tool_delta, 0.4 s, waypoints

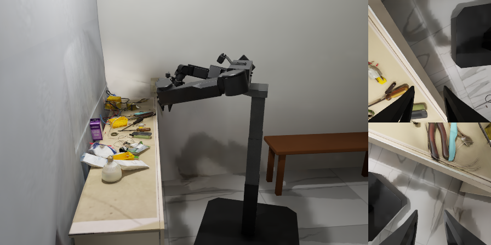R -75 624 2346, -40 89 -21, -47 0 89, 36. L -112 667 2063, 0 100 0, 93 0 -36, 42. Base. Camera 787, 0 34 94, 100 0 0

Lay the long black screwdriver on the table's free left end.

R500500500500500500499 L500500500500500500499 B520506492
